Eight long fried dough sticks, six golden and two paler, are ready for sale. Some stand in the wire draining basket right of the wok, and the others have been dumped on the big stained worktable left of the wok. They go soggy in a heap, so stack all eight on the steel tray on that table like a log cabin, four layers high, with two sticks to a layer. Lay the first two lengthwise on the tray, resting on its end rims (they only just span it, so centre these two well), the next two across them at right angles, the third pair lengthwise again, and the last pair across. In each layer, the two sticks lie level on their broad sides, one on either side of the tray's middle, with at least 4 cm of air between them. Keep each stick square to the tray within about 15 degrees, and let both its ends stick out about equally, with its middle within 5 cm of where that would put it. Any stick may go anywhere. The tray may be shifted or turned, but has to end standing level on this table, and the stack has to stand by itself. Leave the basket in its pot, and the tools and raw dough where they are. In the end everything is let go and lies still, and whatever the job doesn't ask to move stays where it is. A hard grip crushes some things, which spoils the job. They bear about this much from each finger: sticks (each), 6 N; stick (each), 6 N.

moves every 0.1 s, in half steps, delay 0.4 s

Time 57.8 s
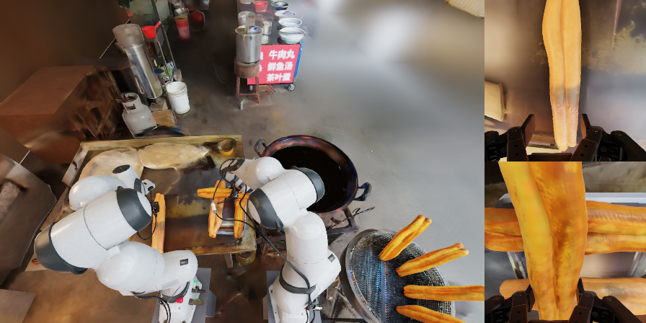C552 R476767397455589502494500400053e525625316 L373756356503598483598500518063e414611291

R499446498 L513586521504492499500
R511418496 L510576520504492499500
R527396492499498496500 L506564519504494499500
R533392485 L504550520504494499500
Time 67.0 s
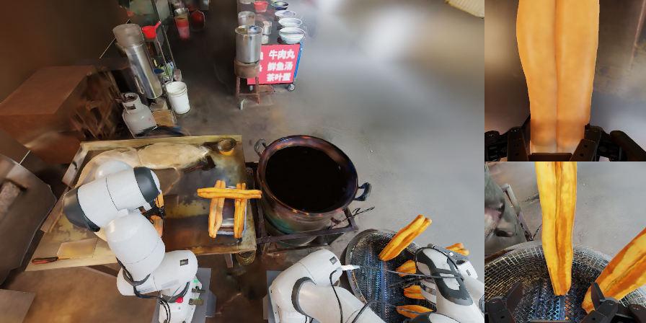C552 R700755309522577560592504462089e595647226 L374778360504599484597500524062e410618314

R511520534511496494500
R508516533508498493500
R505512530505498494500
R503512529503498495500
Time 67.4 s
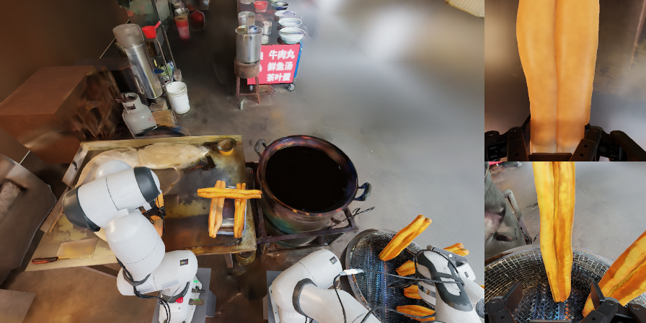C552 R701757311522574564592505462089e597651223 L374779360504599484597500524062e410618314

R500512527503496497500
R500512527503496497500
R502510525
R504508518
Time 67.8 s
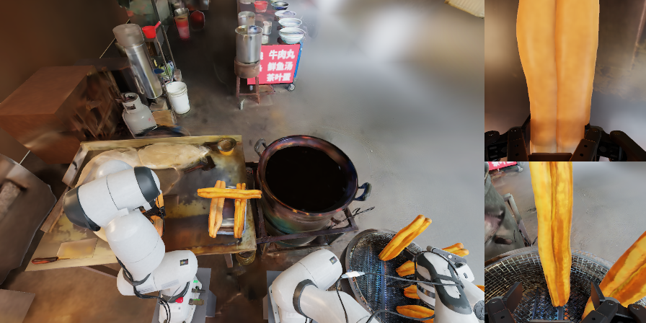C552 R702758312523572566592505462089e598654222 L374779360504599484597500524062e410618315

R503504510
hold
R501498497
R501496496
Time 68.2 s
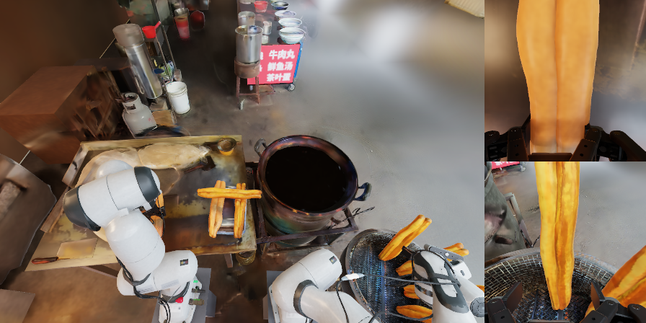C552 R702759314523571566593503464089e599656222 L374779360504599484597500524062e410618315

R499496496
R497496497
R495496497
R495498497
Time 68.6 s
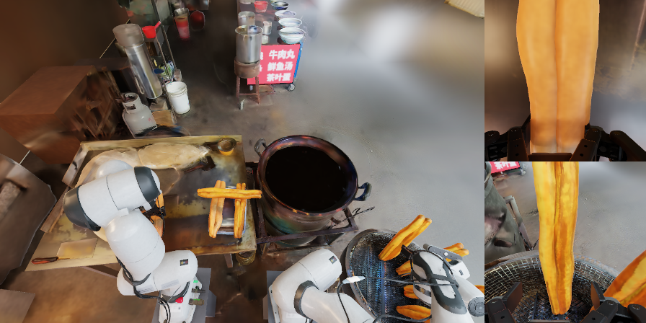C552 R703760315523570568593504464089e599659221 L374779360504599484597500524062e410618315

R495498497
R495498497
R495498497
R497510511497502499500 L500476500
R502524525496504499500 L500452500
R505536534496506499500 L500422500
R507546542495506497500 L503396497
R510546537495506497500 L506388492
R512542530495504497500 L513382489503502495500
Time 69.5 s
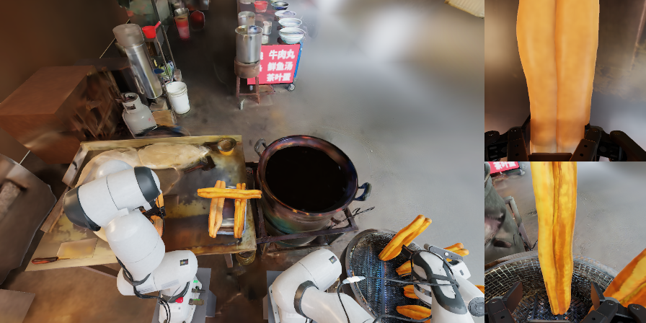C552 R703760316523570567593504463089e600659222 L373778361503599484597501524062e410618314

R515536522 L521382487501506496500
R518534517 L527384485501508496500
R518526509 L525412486501506497500
R519530513 L548432487501518497500
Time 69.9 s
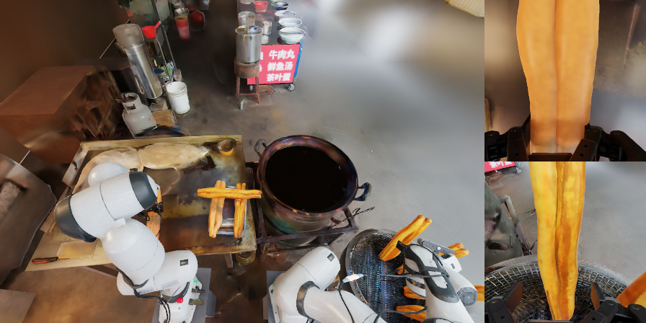C552 R703765322525571566592504461089e605660226 L372768362502599483597502523062e412615305

R523532518 L573448485499532496500
R520530517 L574466483499530496500
R521532521 L587476483498538494500
R522534522504504499500 L590482480498546494500
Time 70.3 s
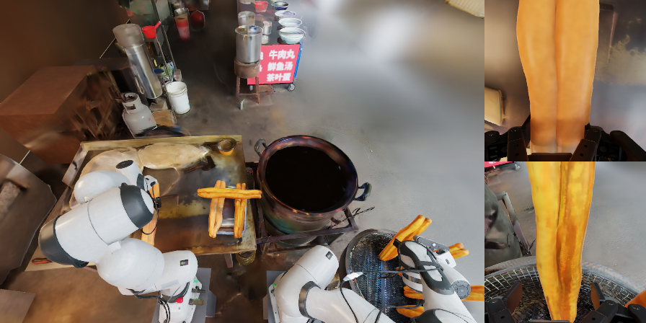C552 R704768325525572565592503461089e608660229 L374754362502599484598501520062e415611292

R520528517504504499500 L571484478499538496500
R519528515504504499500 L577484478499540496500
R519526515503504497500 L582484480499546496500
R518522511503504497500 L565484479499538496500
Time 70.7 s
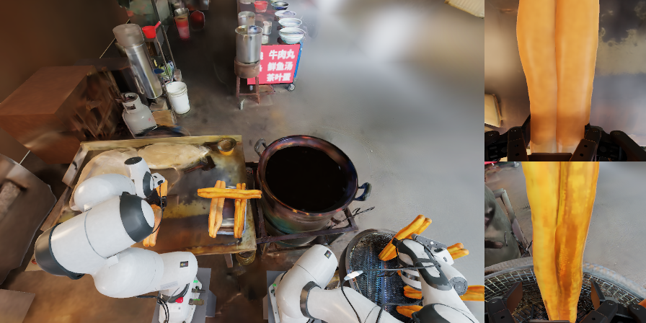C552 R704771327525573564592503461089e610661232 L384750363499599483600502505062e417611286

R517518507503504497500 L574484481499542496500
R514516506 L579484479499546496500
R516514503 L563484480498536494500
R513514502 L571486480499540496500
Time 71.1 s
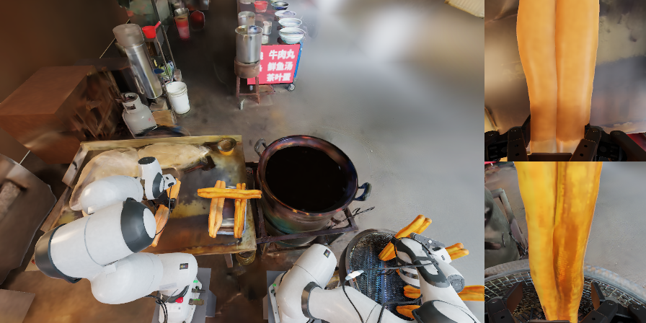C552 R705773329525573564592503461089e612663233 L395750363496598483599501486062e418610283

R513514502 L577486480499546496500
R511514503 L561486481499538496500
R508510504504500499463 L569486480499540496500
R506506505501500497463 L576486482498544494500
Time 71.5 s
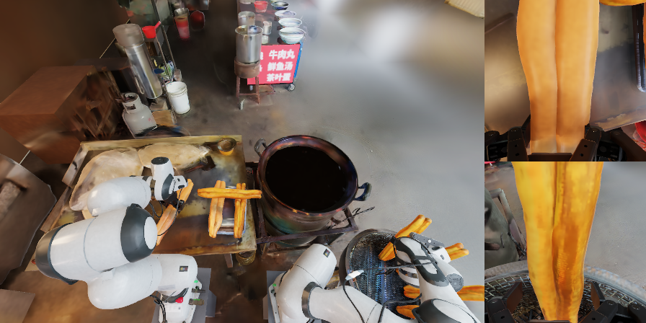C552 R706774330525573564592503460089e613663234 L405750363493598483595501468062e420610281

R503500501501498497464 L559486481498536494500
R500498500499498498481 L570486482498540494500
R499496498 L578486482498544494500
R497496499 L562486483498536494500
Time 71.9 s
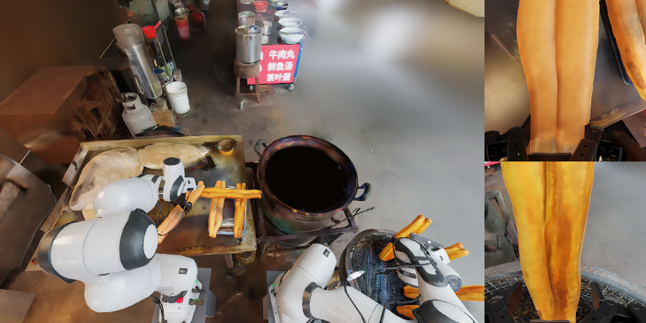C552 R707776330527572564591503459080e613665234 L415750363490598484587500451062e421610280

R497496499 L572486481498540494500
R497496499 L578488482498544494500
R497496499 L562488483498536494500
R496482493 L572488483498538492500
